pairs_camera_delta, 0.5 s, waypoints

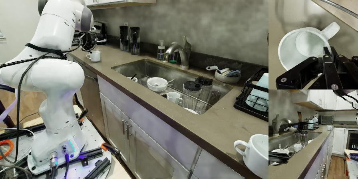R -374 -309 1114, 13 89 44, -94 -3 35, 7. Camera 349, 0 -87 -50

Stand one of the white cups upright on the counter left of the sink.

position x=-1 y=+7 z=+6 rotation rx=+0.7 ry=-0.2 rz=-0.4 grip=-6
